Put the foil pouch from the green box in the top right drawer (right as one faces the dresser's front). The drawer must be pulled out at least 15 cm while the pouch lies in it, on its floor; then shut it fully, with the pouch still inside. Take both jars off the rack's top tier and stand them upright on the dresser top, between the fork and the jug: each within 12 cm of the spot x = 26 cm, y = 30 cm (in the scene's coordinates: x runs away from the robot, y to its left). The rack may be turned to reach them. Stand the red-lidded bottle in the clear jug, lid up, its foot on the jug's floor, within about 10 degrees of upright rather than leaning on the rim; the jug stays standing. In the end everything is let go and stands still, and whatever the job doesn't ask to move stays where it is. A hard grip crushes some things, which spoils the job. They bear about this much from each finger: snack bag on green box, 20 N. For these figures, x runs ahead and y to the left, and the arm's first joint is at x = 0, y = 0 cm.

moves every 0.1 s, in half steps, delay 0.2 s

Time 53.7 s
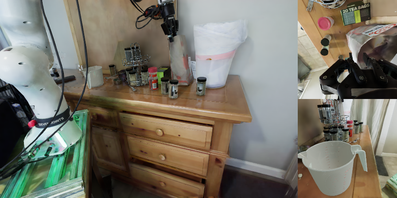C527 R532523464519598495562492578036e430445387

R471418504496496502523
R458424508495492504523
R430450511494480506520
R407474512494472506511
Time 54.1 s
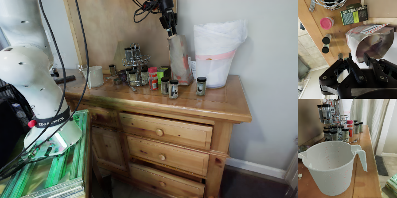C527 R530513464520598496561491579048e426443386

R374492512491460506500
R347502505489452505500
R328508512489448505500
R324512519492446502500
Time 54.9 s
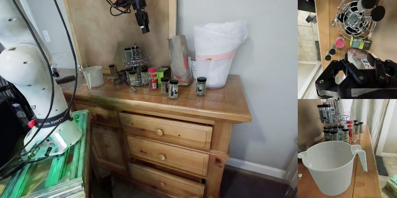C527 R489511474516599499520498598059e405438381

R388536584496464499500
R406532579496470502500
R435522565497478501500
R456516555499482502500
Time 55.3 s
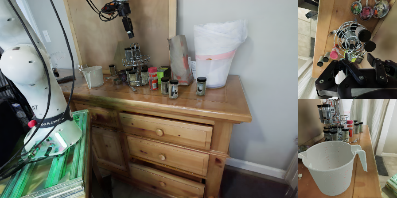C527 R471516484516599500503500600059e400438380

R479510539499488502500
R494504527498492499500
R503500521
R504498519
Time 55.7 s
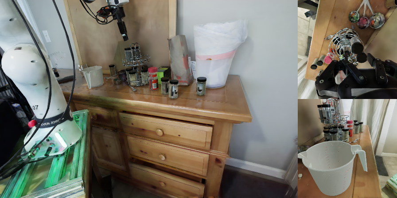C527 R463519490515599500495501600059e400438381

R505496518
R505496518
R506496516
R504496515
R505496511
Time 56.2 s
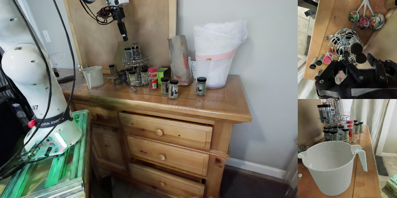C527 R463519490516599500493501600059e401438382

R504496505
R500498500
R498498496
R497498493
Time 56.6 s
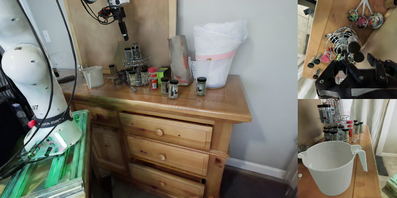C527 R464519493516599501492501600059e402438383

R497498493
R497498493
R497498493
R496498495
R498498496
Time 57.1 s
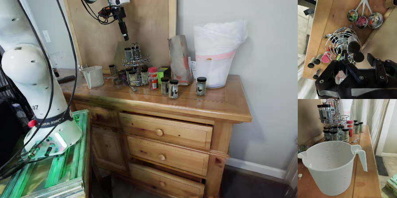C527 R464519493516599500493501600059e402438383

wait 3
R499510497
R501520496
R499544494
R500566493
R499582497
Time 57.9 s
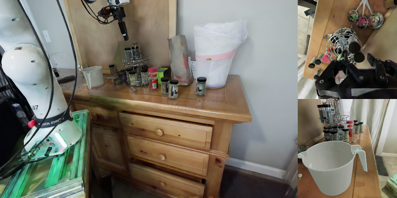C527 R463519492516599500493502600059e402438383

R502590501
R501580506
R503566507
R502544508
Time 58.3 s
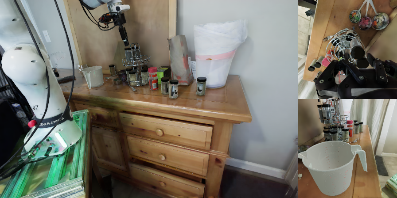C527 R463528490516599498493503600059e403438384

R502528508
R502516508
R502512508
R502512508506500499460
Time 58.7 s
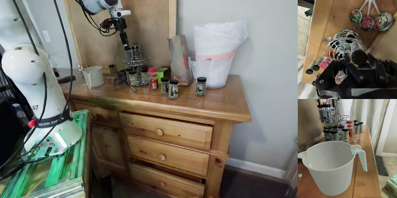C527 R463533490516599498493503600059e405439385

R501512506504500501460
R499510502502500501460
R500506500502500501460
R498494499502500501460
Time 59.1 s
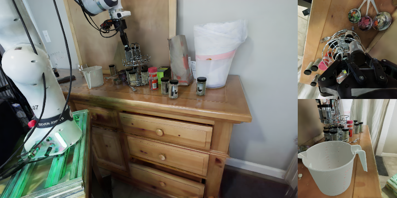C527 R463534491516599500493501600045e405439385

R498482499499500502460
R497452498
R496422499
R487402491
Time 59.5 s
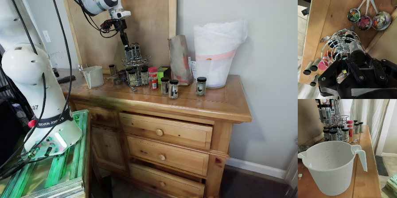C527 R464534492516599500493501600045e404439385

R478394483499498502490
R455414460499492504490
R436438438499488504490
R413460410497482505490
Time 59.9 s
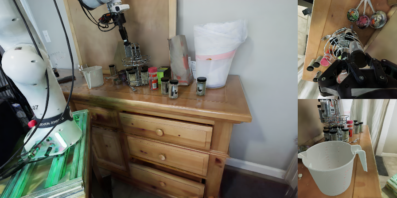C527 R462524491518598501494500600045e400438382

R400476387496480502490
R407492380497472501490
R421500381500464500490
R448514390500454500490
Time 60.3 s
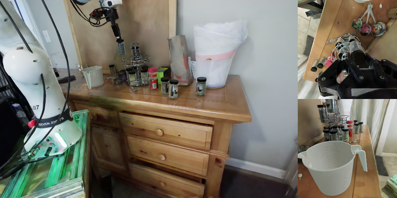C527 R452521483516599501488501599045e390438374

R471526403502446501490
R489540420503440502490
R499552434503438502490
R500570450505444503490
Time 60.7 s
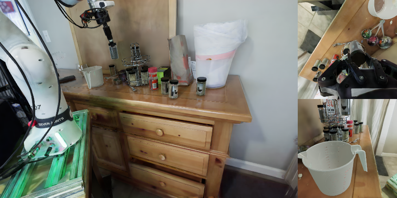C527 R445524469516599502468503595045e379440362

R498584460505450503490
R495610475505464503490
R493630486503476502490
R491640496503486502490
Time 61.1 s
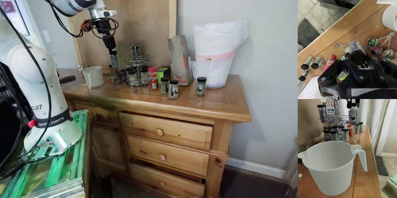C527 R447536461515599506446503584045e377441356

R491644503502490504490
R492624509502492504490
R495606511501494503490
R501574513
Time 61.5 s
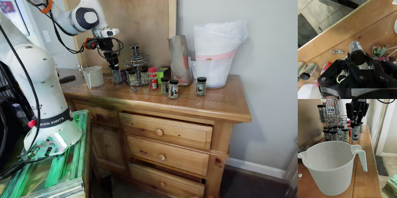C527 R445560458514599509440502580045e383439362

R505552513
R508526513
R508508513
R504506508
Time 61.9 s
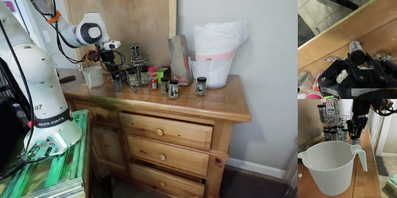C527 R444570459513599509439501579045e388438369

R506506506
R506506506
R506506506
R506506506
R506506506
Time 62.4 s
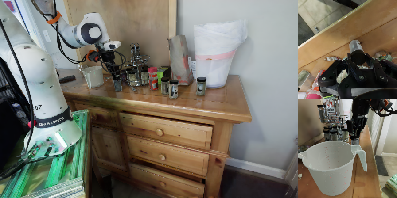C527 R445570459514599509439501579045e388438369

R506506506
R506506506
R506506506
R506506506
R506506506
R504506505499500502514
R504506505499500502514
R504494505499500502514
R506480506499500502508
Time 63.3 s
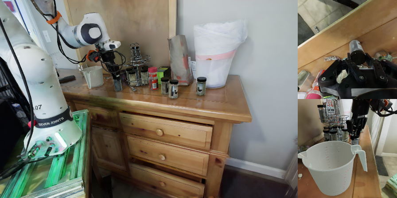C527 R445570459514599509439501579050e389438370

R506444509
R505414511
R505376518498494503500
R504348527497490505500
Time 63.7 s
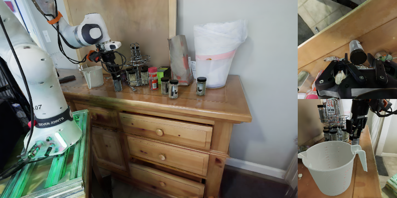C527 R445570460513599509439501579059e389438369

R500328543494482508500
R498320554493476510500
R495320562491472513500
R495324564490470515500
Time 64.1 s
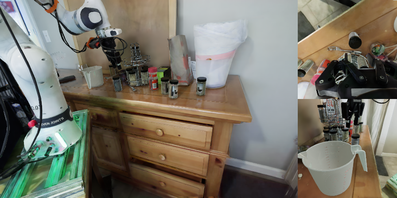C527 R448552464514599507437503577059e385438364

R504336570489468517500
R512348575489468517500
R535382584489470517500
R558412590487472515500
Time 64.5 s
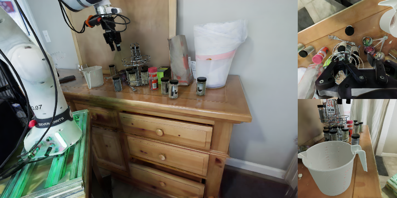C527 R449525474509599505427503568059e387438366

R584456593487474515500
R604486596488476514500
R604504589488478514500
R597510582489482512500
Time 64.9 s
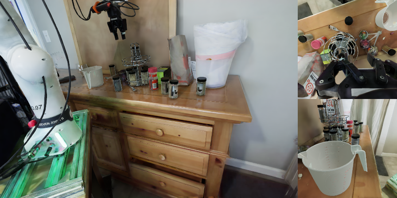C527 R459517486505600502420503561059e399438377

R572502565491484510500
R553492550494486508500
R528482531496488507500
R510474514497490505500
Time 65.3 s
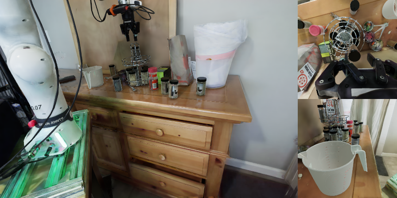C527 R472522496502600500418502557059e412440389

R499470502496492502500
R493468496496492502500
R493470493496492502500
R491474492496492502500
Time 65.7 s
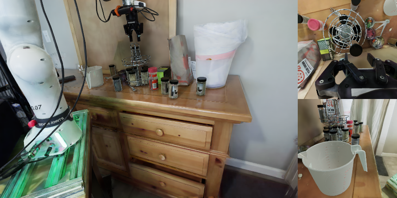C527 R475522499501600500417501556059e417442393

R492478494496494502500
R492486497
R494492498
hold
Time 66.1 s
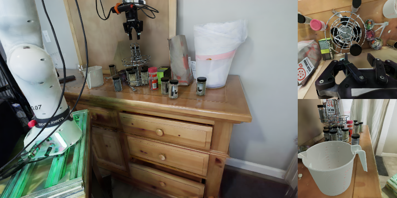C527 R474519498500600498416501554059e417442393

hold
R501504498
R503504499
hold
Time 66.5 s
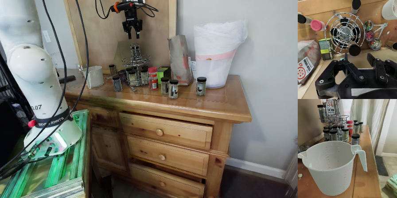C527 R474519498500600497415501553059e417442393

hold
hold
hold
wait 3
R499510502
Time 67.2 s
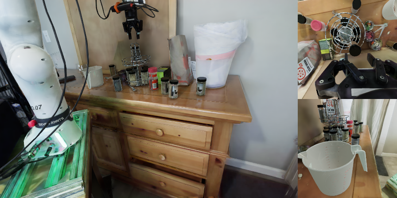C527 R474519498500600497415501553059e417443393

R501520503
R501544503
R502564504
R502578504
R502582501
R502568501
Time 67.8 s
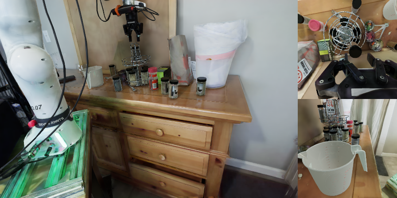C527 R474526499498600497415500553059e418443394

R503554499
R503530499503500495500
R504514498503502495500
R504504498503502495500
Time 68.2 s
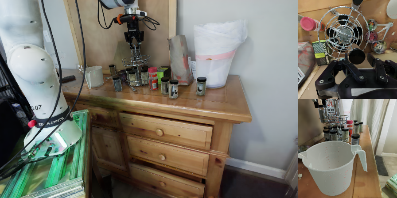C527 R474534499497600496415500553059e420444396

R504502498503502495500
R502502497503502495460
R502502497503502495460
R502502494501502496460
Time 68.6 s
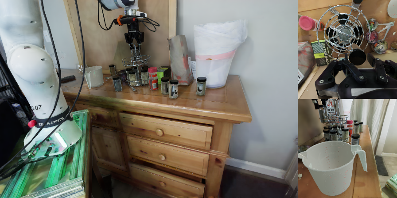C527 R474535499498600497415500553056e420444396

R500498493501502496460
R499486494499502497460
R498474496499502497460
R498444499
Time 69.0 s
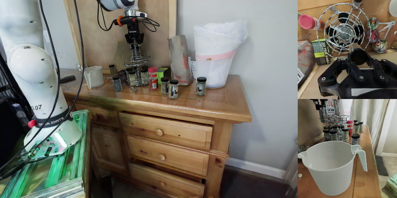C527 R474536499499600498415501553045e419444395

R499420502
R488408504
R476404508
R445428514
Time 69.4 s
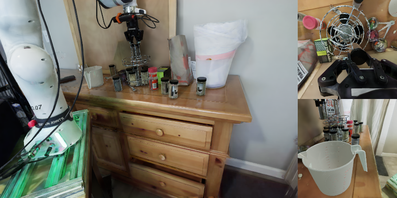C527 R474528499502600499415502553045e417443393

R417452519497504505490
R388482516497504508490
R368502510497506508490
R368532478497506508490
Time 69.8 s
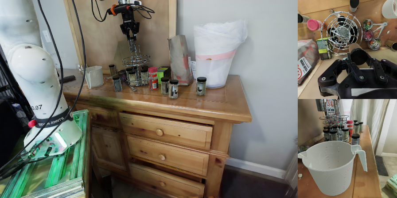C527 R468520500503600499415503553045e414441391

R377554451498508506490
R394576421499508504490
R407592401502510504490
R412600390503510502490
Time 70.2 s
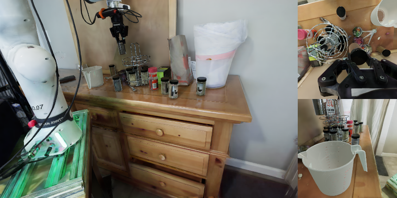C527 R450525499501600497416503554045e408440388

R413602386503510502490
R415602390504510501490
R417600398504510501490
R435604425504508501490
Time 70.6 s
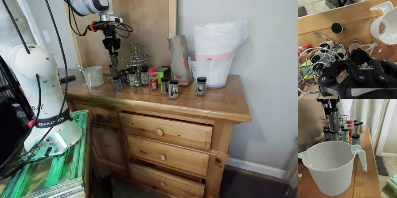C527 R437544482500600496418502557045e398437378

R453610449504506501490
R472602477
R481592497
R488570511
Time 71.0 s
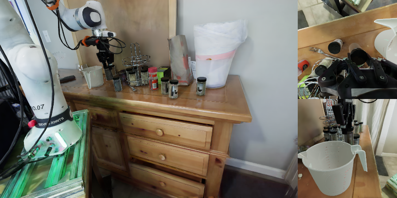C527 R430561470501600497419503559045e393437373

R489554519
R494530523
R496514524
R499502523
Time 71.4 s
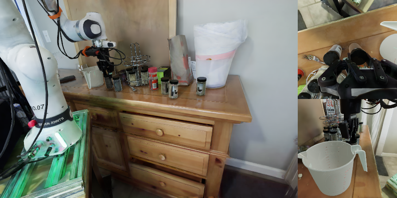C527 R428571469500600498420501560045e395437376

R498498521
R498498521
R498498521
R498498521
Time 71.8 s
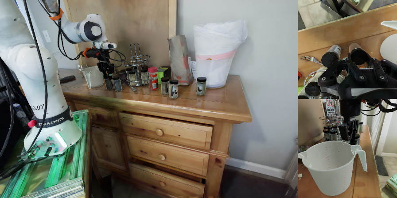C527 R428572469500600498420501560045e396437377

R500498517
R501498513
R503498507
hold
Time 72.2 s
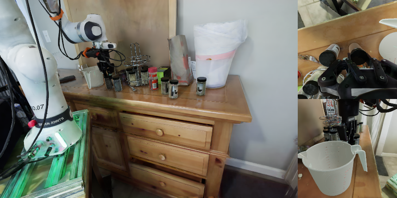C527 R428571472500600499420500560045e397438379

hold
R499498494
R497498493
R497498493
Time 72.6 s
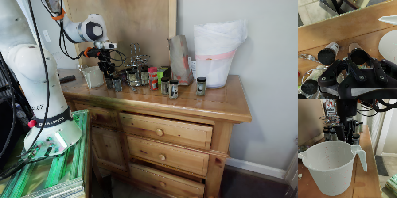C527 R428572472499600499420500560045e398438380

R497498493
R499498494
R499498494
R498498496
R499498497
R499498497
R499496497501500498521
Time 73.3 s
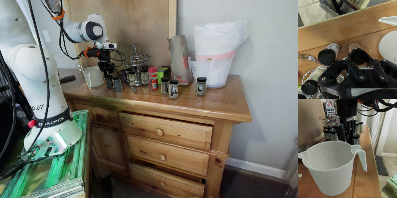C527 R428572472499600498420500560045e398438380

R500496500501500498521
R500482500501500498521
R499470497500500500514
R498438499500500500505
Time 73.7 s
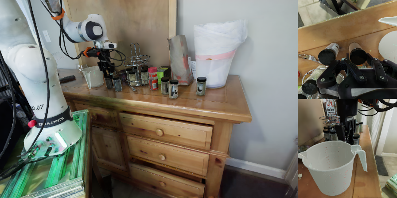C527 R428571472499600498420501560056e397438379

R497412501
R507394497502496501500
R514388490503492502500
R543410469504478505500
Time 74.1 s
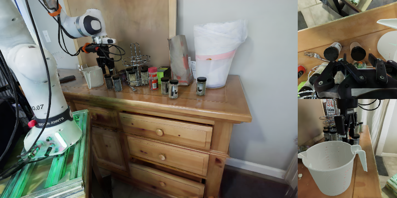C527 R429561471502600496420504560065e393437373

R568434449503466507500
R598456426504454508500
R618468411503444507500
R639478405501440506500
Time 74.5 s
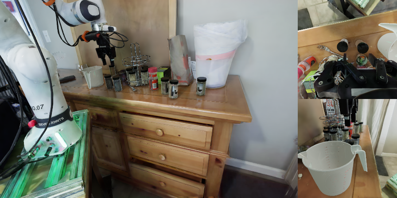C527 R438548465502600497414503550065e388438365

R649482405502438504500
R656492429502440504500
R665500452501442503500
R671510493501448503500
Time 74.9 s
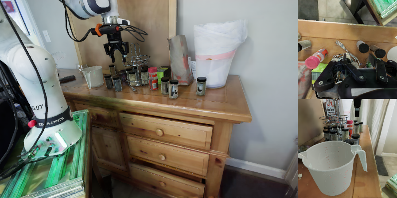C527 R456544453501600498404502528065e389438362

R679522524501452503500
R672532546501460503500
R662542553501466503500
R633542549499474502500
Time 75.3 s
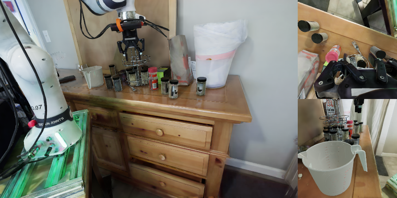C527 R481542447502600498400502502065e398437367

R609536542500478500500
R576528534500484500500
R551520525503488499500
R534516518503492499500
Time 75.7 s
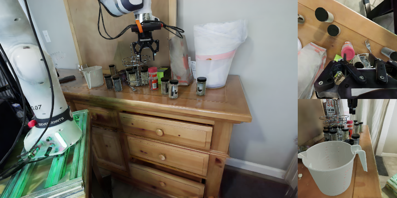C527 R495546452500600497400500493065e410438376

R525514512503494499500
R522514510
R522514507
R519516508
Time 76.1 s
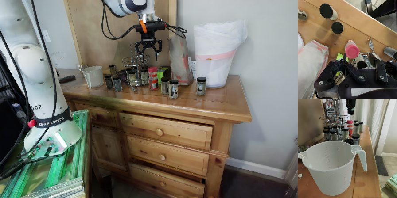C527 R497546453501600497400500492065e412438379

R514514507
R508508506
R501502506
R498498503
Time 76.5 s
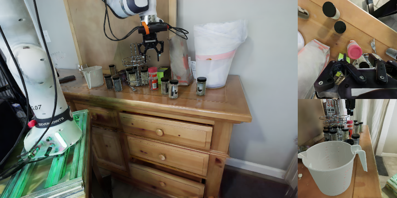C527 R500548453501600498401501489065e414439380

R496496502
R494496501
R494496501
R496498499
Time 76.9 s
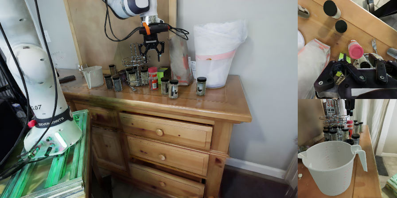C527 R500548454501600498401501489065e415439381

R496498499
R496498499
R497498498
R497498498
R496508499
R496518499
R494540501
R494562501
R494578501
